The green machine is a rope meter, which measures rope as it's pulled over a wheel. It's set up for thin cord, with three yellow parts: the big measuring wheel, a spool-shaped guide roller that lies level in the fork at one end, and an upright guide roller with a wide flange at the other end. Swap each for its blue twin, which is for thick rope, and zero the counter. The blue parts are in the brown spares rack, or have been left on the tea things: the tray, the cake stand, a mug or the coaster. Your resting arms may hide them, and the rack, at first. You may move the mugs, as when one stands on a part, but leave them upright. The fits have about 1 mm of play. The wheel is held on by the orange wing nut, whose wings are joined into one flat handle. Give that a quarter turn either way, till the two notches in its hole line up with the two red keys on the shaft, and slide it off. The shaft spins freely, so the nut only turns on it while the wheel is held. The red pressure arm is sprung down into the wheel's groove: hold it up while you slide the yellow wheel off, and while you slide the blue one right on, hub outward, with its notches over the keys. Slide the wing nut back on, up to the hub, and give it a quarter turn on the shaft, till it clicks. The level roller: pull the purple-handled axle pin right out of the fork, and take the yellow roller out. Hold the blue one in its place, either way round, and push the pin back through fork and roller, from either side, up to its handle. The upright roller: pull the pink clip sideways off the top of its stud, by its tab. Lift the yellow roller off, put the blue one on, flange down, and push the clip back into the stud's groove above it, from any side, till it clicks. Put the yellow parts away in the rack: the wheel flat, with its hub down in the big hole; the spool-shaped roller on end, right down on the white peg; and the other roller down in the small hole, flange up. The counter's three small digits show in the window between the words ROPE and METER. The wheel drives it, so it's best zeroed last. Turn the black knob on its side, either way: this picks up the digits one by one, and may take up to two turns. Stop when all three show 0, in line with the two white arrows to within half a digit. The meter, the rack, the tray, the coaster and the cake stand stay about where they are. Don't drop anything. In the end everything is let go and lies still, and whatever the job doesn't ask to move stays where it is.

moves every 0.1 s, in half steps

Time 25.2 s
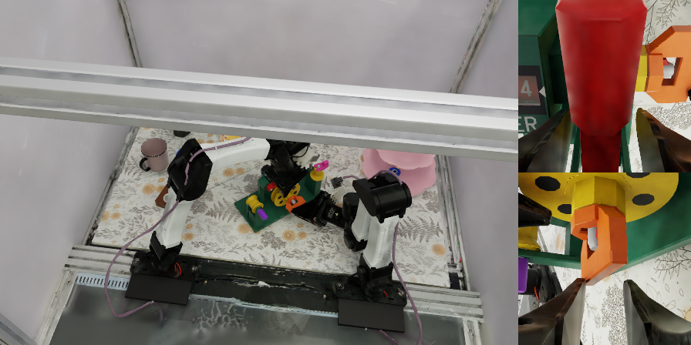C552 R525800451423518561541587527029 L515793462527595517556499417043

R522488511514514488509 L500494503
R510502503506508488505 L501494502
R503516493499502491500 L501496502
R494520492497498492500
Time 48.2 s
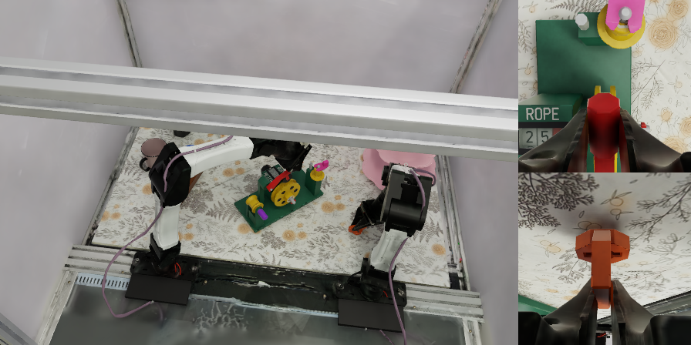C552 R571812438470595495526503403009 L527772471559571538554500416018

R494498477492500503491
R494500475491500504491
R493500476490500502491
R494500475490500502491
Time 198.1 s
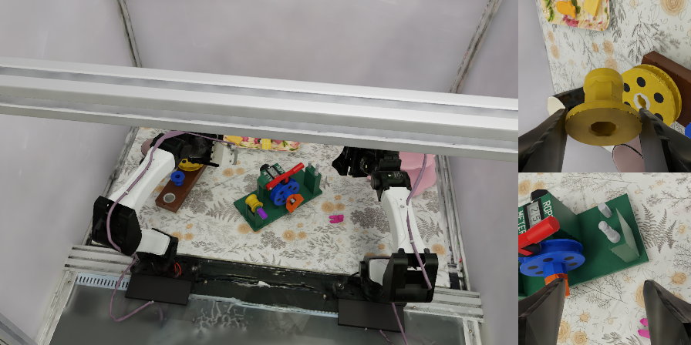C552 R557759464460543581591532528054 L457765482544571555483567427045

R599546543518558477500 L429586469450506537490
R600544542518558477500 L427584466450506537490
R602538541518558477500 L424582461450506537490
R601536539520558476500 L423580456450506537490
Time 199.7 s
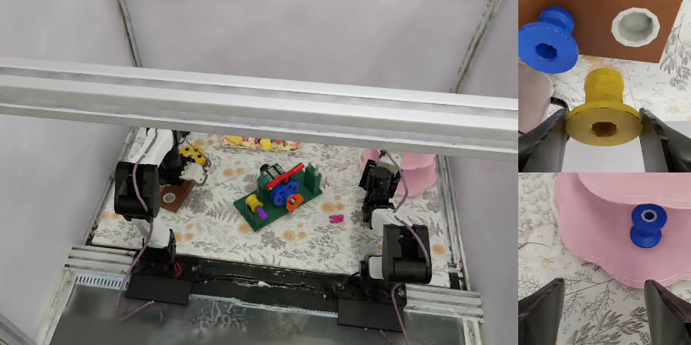C552 R593787473536526590592504462054 L423792473500600508467508406045

R566512514518536480500 L491560462481502504490
R555508508511530485500 L492550464481502504490
R543494509515522487500 L493538469483502504490
R535482512520518491500 L493530469485500503490
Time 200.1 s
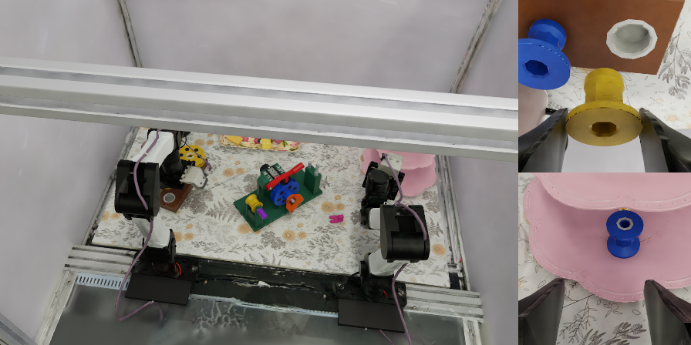C552 R598790475545520587589502454054 L423796472500600507467507406045

R529500509513514491500 L493528466483500504490
R524518503504512492500 L494528463482500503490
R522516499503510493500 L494528463482500503490
R520508498501510494500 L493524466484500502490
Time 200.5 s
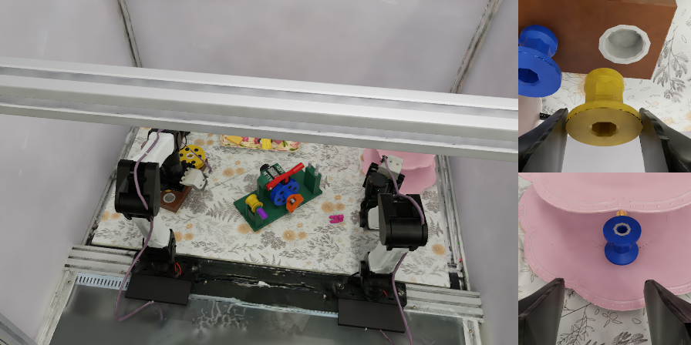C552 R599792476547517587588503452054 L422798471499600505467504406045

R519510499501510494500 L496514476488502501490
R518514497498508494500 L497506485494502502490
R518522497497508495500 L498502490
R518524495494508495500 L497502492
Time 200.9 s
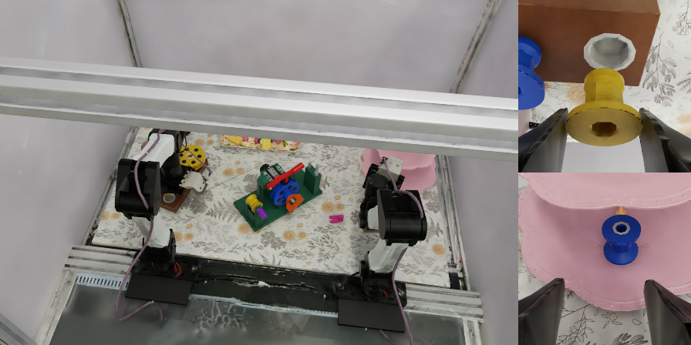C552 R599794476547517587588503452054 L422799469498600501467501406045

R517516496497508495500
R517512496497508495500
R517508496497508495500
R515508497497508495500
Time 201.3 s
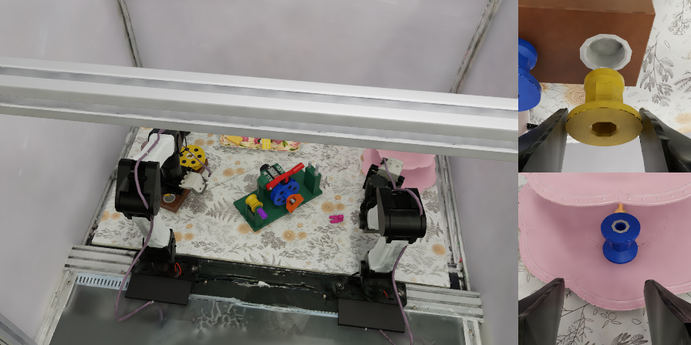C552 R599794476547517587588503452054 L422799468498600501466500406045

R517510496497508495500
R517510496497508495500
R514508495497508495500
R510502498498506497500
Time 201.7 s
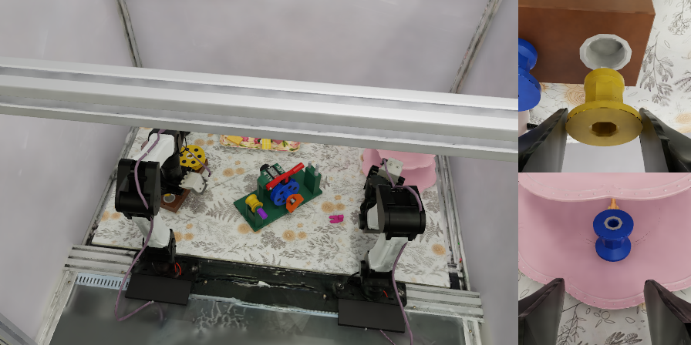C552 R600796475549517585586501450054 L422799468498600501466500406045

R506498498
hold
hold
hold
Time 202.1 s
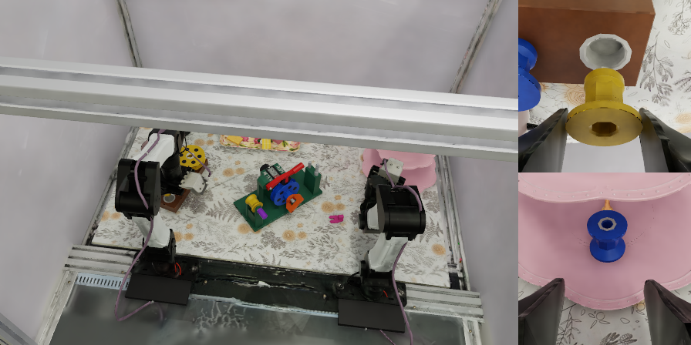C552 R601796475551517584586500448054 L422799468498600501466500406045

hold
R504498512504498499500 L503504500500500497490
R506496523509496499500 L503512500499500496490
R511502529509496499500 L504516502
R510502535510494498500 L505518504
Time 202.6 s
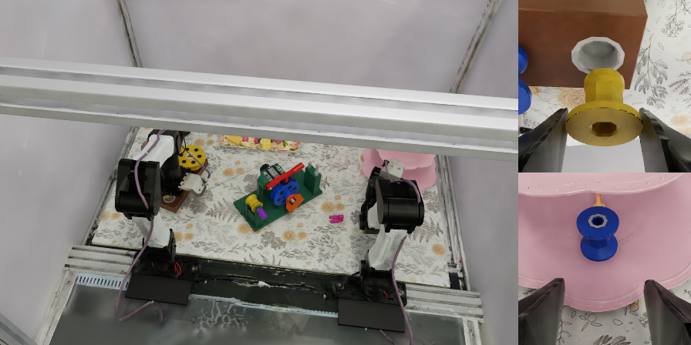C552 R604799475553517583584499446054 L421801467498600499467499406045

R510496542512494496500 L509516509
R509494547515492497500 L507518510
R510498549515492497500 L507516510
R511502546513492498500 L507518507499500496490
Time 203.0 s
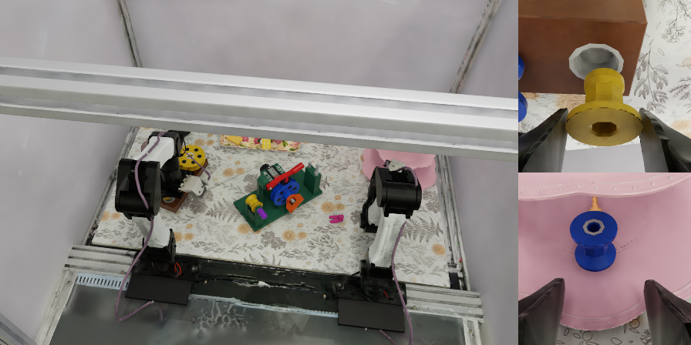C552 R607803479553516583584499446054 L421802467498600500467499406045

R505496538510492498500 L507516507
R504492537510492498500 L509512509
R503490535509494499500 L509508509
R503498535507494500500 L509506509
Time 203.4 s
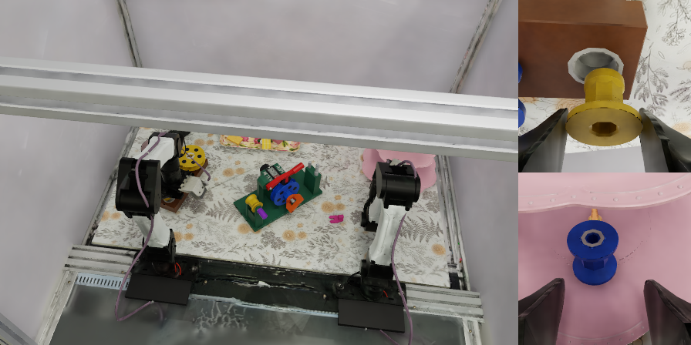C552 R609804482553514583584499446054 L421803467498600499467498406045

R502504530504494499500 L507506507
R499500523504494499500 L509506506
R500498524504494499500 L507506507
R501496526506494501500 L506504505
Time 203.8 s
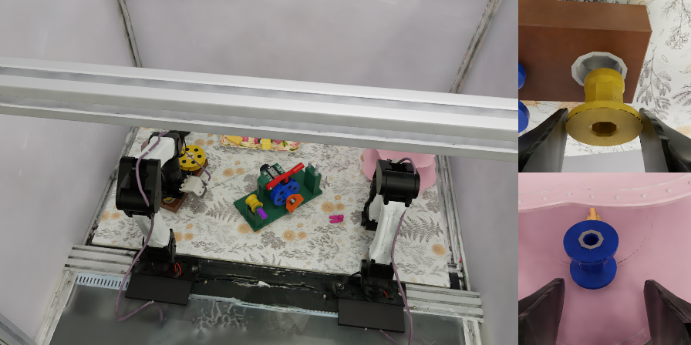C552 R609806484554514583584499446054 L421804467499600499467499406045

R502496530506494501500 L505502504
R500500527503494500500
R496498522503492500500
R494496519503492500500
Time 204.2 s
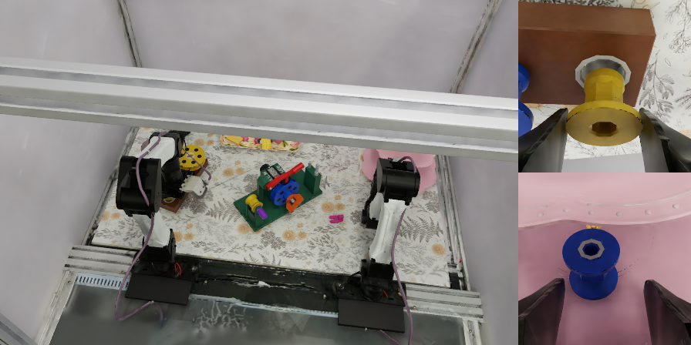C552 R611807486554514583584499446054 L422804468500600499467499406045

R494496516503492500500
R493494515503494500500
R493494515503494500500
R493494515503494500500
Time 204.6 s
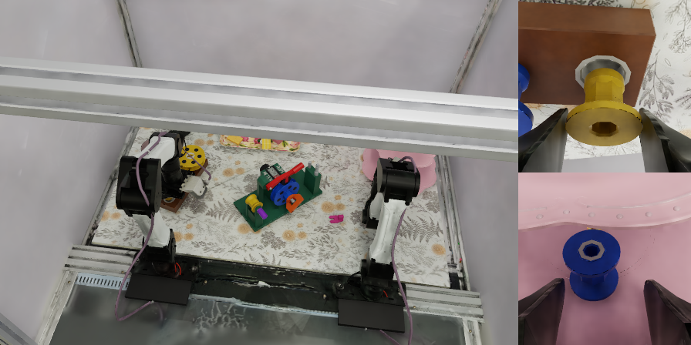C552 R611807486553514583584499446054 L422804468500600499467499406045

R493494515503494500500
R494498509
R495502503
R497504500
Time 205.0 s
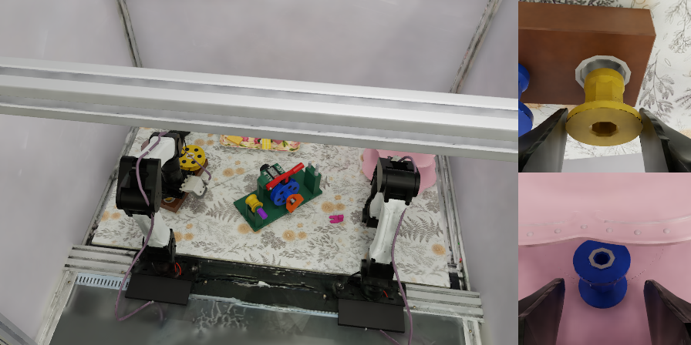C552 R610806488551513585586500448054 L422804468500600499467499406045

hold
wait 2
R503500505 L500504503
R505500511 L501508504501500502490
R507502517 L502512503
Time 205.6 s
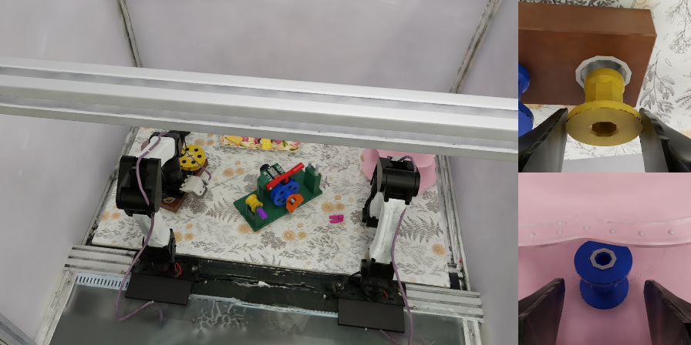C552 R610806489551512585586500449054 L422805468500600499467499406045

R511504519 L502514503
R509506513 L500514500
R509508509 L500516497501500504490
R507508507 L500520497
